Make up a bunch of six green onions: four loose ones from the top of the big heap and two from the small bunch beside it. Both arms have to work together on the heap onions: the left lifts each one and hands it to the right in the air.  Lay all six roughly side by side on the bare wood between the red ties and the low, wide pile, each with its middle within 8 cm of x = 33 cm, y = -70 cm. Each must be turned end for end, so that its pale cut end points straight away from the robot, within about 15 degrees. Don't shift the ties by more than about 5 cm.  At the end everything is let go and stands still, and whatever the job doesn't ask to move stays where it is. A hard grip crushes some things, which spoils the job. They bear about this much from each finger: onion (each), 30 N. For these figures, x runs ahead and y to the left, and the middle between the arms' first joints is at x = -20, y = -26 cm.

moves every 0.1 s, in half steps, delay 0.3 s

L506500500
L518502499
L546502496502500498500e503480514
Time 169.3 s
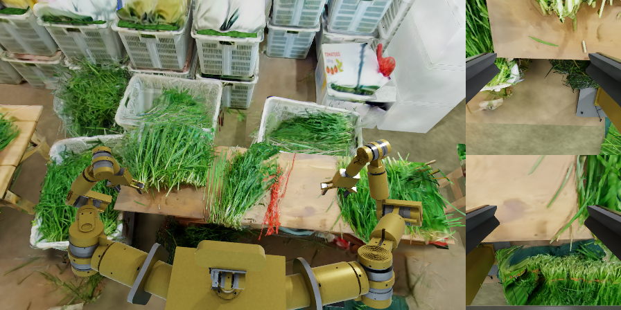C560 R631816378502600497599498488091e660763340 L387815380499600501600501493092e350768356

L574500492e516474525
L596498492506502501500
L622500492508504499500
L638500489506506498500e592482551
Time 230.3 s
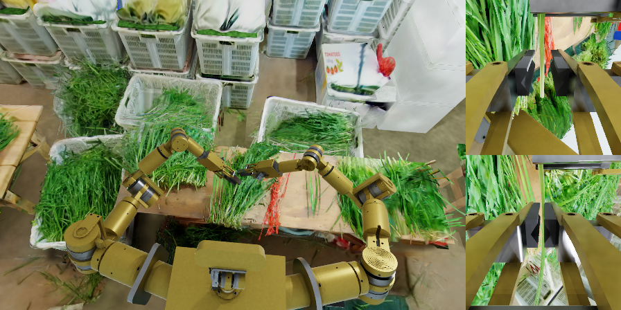C560 R517807404434571524434429525004e640758352 L514806390567571477566429476019e404764371

R608502519493546487500 L392480529503492518500
R624498520489564483500 L378488532506488524500
R634496523484580477500 L368498531506486528500
R628490521482582479500 L368500531506486530500
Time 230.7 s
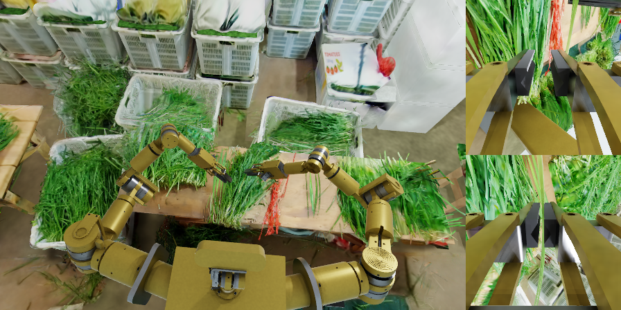C560 R532807406444576534437435541004e643754352 L498803393561576479573435477019e396761373

R622488520479584484500 L368500531507484532500
R622500518473586490500 L370500529507486532500
R622506518471586494500 L370500529507486532500
R628528516470586500500 L370500527507484532500
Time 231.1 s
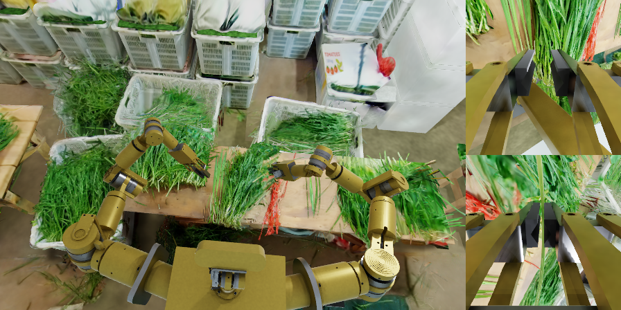C560 R563808410484589544470453583004e642746355 L469803398544589487587454484019e385756375

R628542516470588504500e496512500 L370500527507486532500
R632556515471590510500e510520495 L370500527506486530500
R627566512471590516500 L370500527506486530500
R633568511477590518500 L370502525504488526500
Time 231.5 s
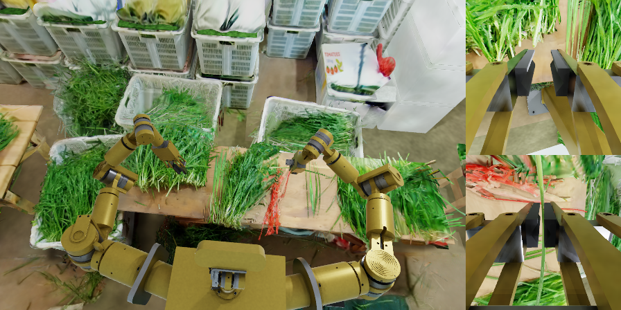C560 R591813414509596525531474591004e637744357 L441803404522597495597478492019e377750375

R632566513484592519500 L372500525504490520500
R619568510489590515500 L377506522503494512500
R607568507495588510500 L385512520500496504500
R575566504497570506500 L413524513
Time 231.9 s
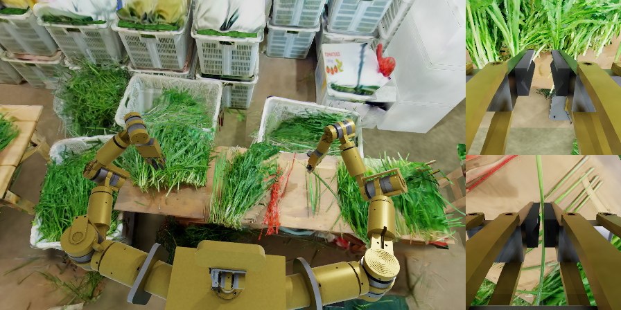C560 R618827417504600503585495552004e642747355 L413804409503600500600497501019e369747374

R548562500498554502500 L439534509
R520550498498532500500 L466538503
R508540495498514498500 L486536499
R500522496 L496526496
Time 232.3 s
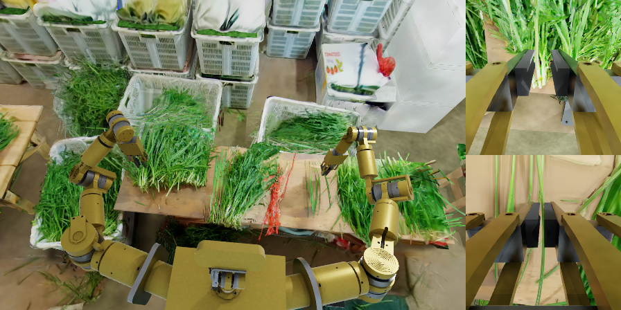C560 R634840419499600500600501498004e646749353 L395808412501600501600499501019e358748369

R498510498 L498516498
L498508498
hold
hold
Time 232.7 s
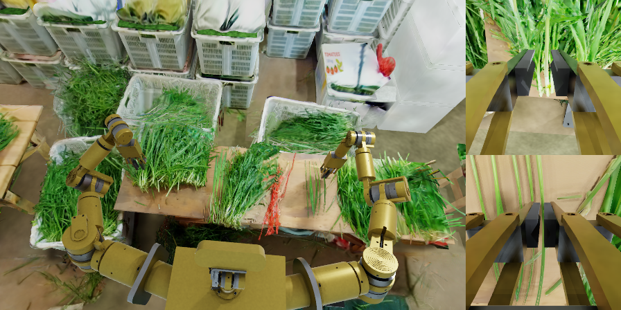C560 R635845419500600500600500492004e645752352 L393813413501600500600499502019e356751367

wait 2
R500506500 L504506500
R500512500 L508510499500502502500
R502514498 L508512499
R502514500 L510514499
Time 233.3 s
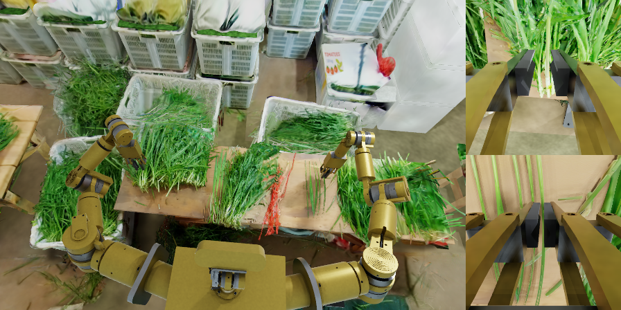C560 R635846419500600500600500492004e645752352 L393814412501600500600499502019e356751367

R500516500 L506514498
R498516498 L502512498
R500508498 L500510500
L500508500
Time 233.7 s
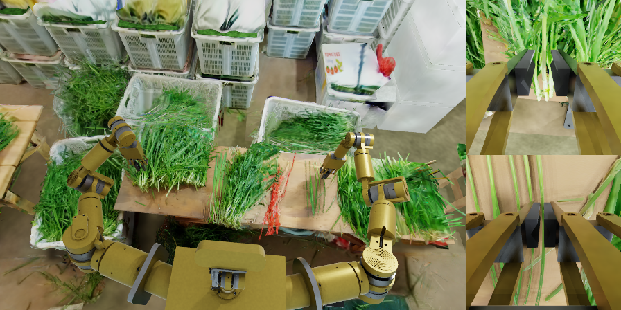C560 R636849419500600500600500492004e645753352 L395817412500600500600500501019e356752367

L500506500
L500506500
L500506498
L500506498
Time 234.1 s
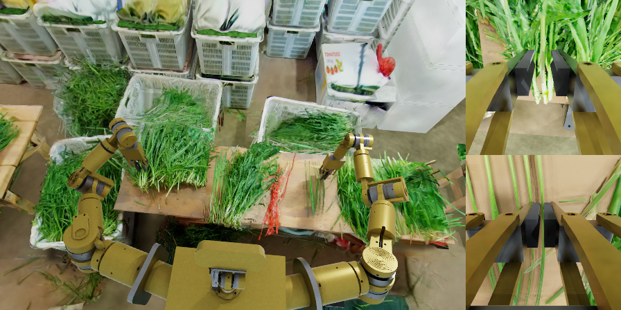C560 R636850419500600500600500492004e644753352 L395818412500600500600500502019e356753367

L500506500
L500506500
L500506500
L500504500
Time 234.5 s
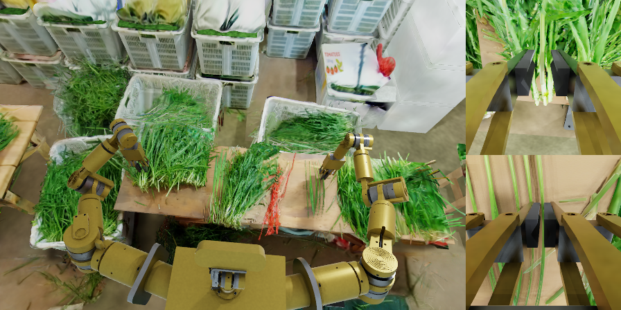C560 R636850419500600500600500492004e644753352 L395820412500600500600500502019e356754366

L500506498
L500500500
L500500500
L500500500
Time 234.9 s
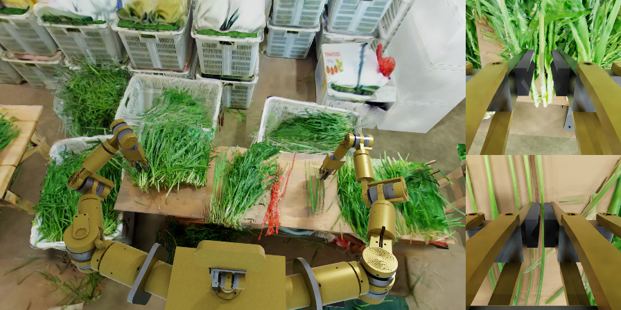C560 R636850419500600500600500492004e644753352 L395820412500600501600500501019e356754366

L500498498
L500496498
hold
R500500500500500500511 L500498500500500500487
R500500500500500500511 L500498500500500500487
R500500500500500500508 L500500500500500500495
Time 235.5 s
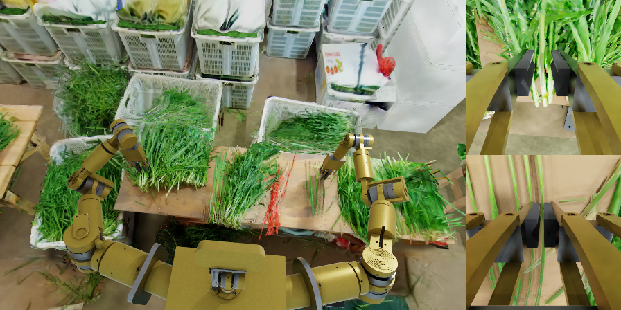C560 R636850419500600500600500492004e644753352 L395820412500600500600500501019e356754366

hold
hold
hold
R500490500 L500492500
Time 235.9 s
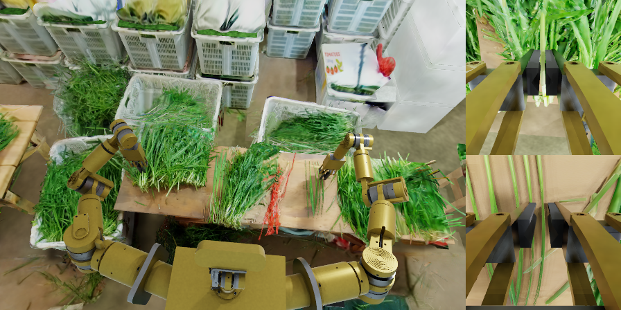C560 R636850419500600500600500492013e644753352 L395820412500600500600500501005e356754366

R500480500 L500484500
R498450500500496500500 L502464502
R494424500500494500500 L502446502
R474408500502478498500 L506436503
R456400498502462496500 L512434503
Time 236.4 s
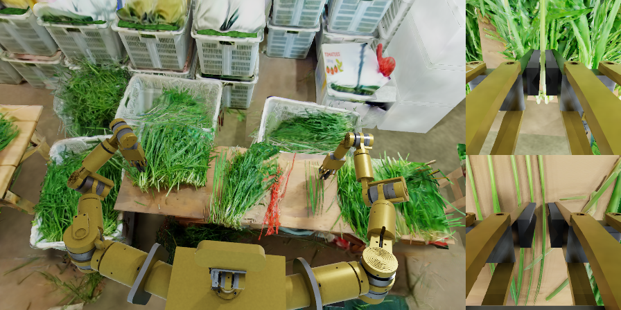C560 R635845418500600499600500493013e645751353 L394817412499600500600501501005e357752367

R429406496503444490517 L540444497502502496500
R405414492505430486517 L566456493501502492500
R391440491511420483511 L597478486499506486500
R385462489514416481500 L623496482499510482500
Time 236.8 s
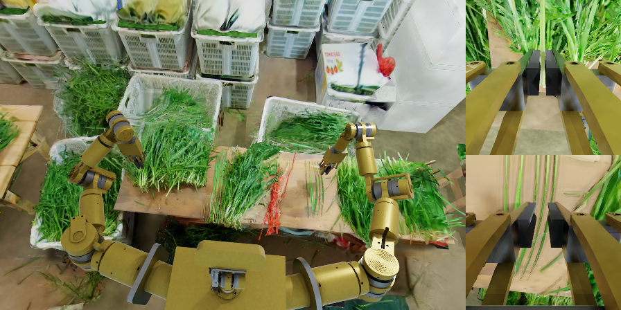C560 R627826417504600499598496520019e644746355 L398804411500600499600500502005e361747371

R380474486516416481500 L634506475496512478500
R380476486521418484500 L640510472496514474500
R380476484523418488500 L640510472496514472500
R380476482523416490500 L638510471494512472500
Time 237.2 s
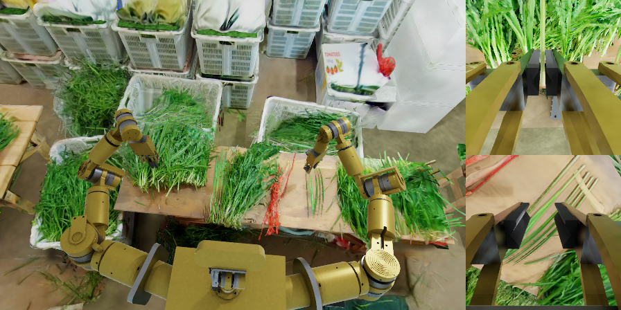C560 R603816414514598515566479572029e637744357 L422801408513599498599487496005e369747374

R380476482526416494500 L638510471494512472500
R382476484526418498500 L638512471494514472500
R384476481526418502500e523518490 L638512471496514472500
R388476481525420506500e537520485 L638510469496512474500
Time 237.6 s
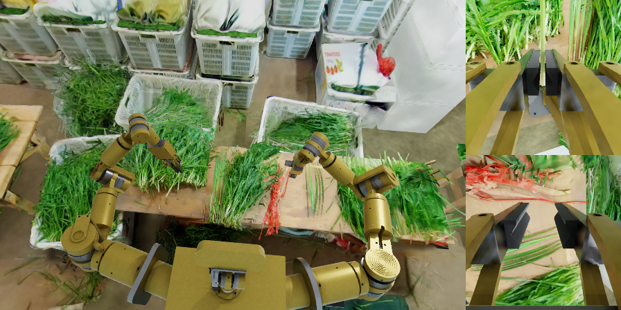C560 R576810411504592539509461591029e635746357 L452803403534594493593466488005e379753375

R388478479521420510500 L638510469494512474500
R392480481521420512500 L638510469494514472500
R402482482517426515500 L634510469494512474500
R408484484511430517500 L628510469494512476500
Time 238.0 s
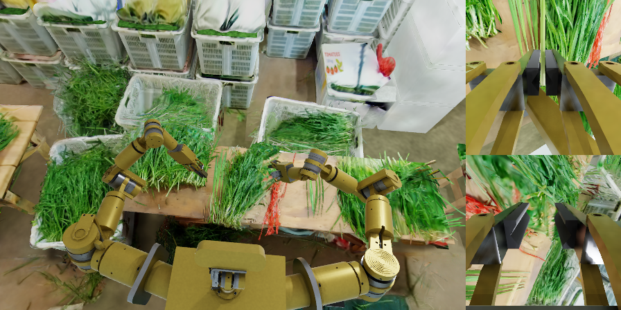C560 R549805407470583548456444570029e640749354 L482805397551585486583447481005e389759374

R431488492507446513500 L604508473496510480500
R449494494501460512500 L578508477497506486500
R470496496500476506500 L547504486497504492500
R488500499498492502500 L521502492
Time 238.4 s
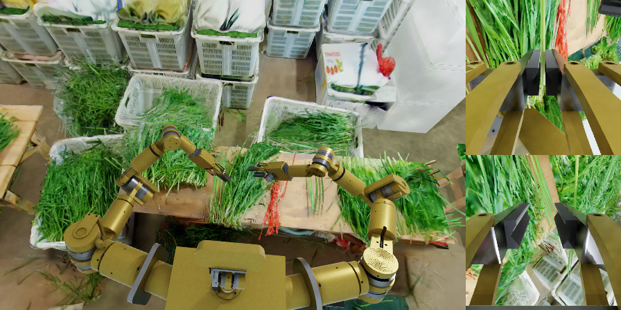C560 R529801403440573532434432532029e646753351 L508806392564574479570433476005e401763372

R494500499 L508500497
hold
hold
hold
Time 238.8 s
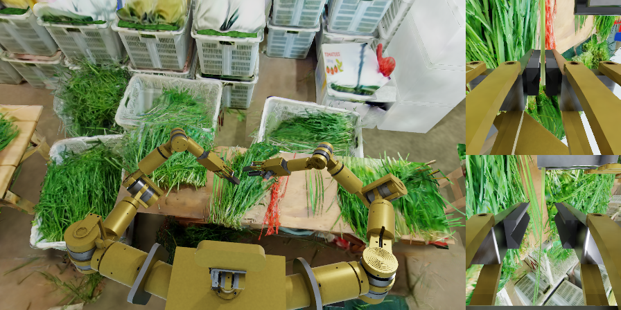C560 R525800402434571524433429524029e645755351 L515807391566571477567430476005e405764370

R496504502
R494508504
R487518507
R479526512
R475528510
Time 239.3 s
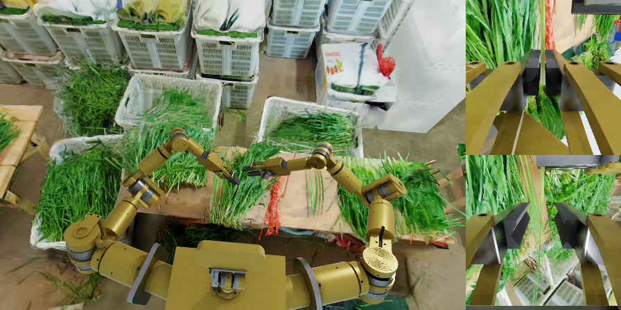C560 R524801403434571524433430524029e644755351 L515807391566571477567430476005e405764370

R475530510
R480522506
R488514501
R494506500500500500476
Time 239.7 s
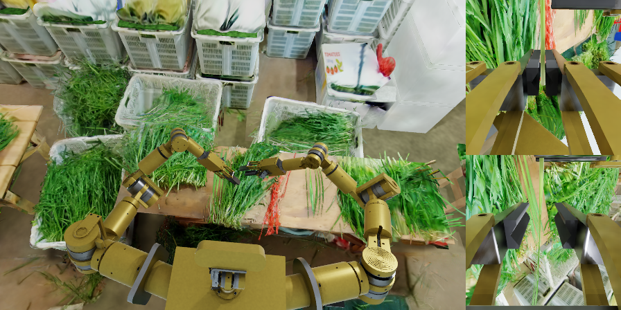C560 R520806406434571524433429524029e640758352 L515807391566571477567430476005e405764370

R498500500500500500476
R500500500500500500486
hold
hold
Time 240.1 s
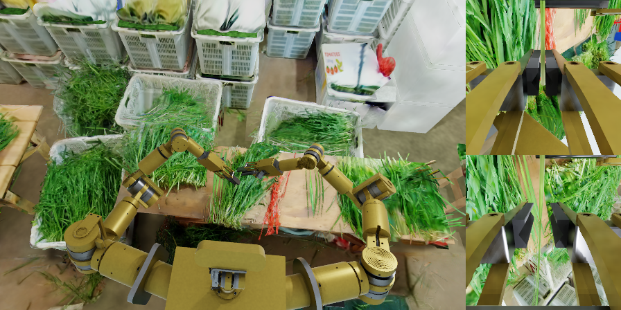C560 R518808406434571524434429525007e638759352 L515807391566571477567430476005e405764370

hold
R500500500500500500505 L500500500500500498515
L500498500500500500515
R502500500 L496496500500500500510
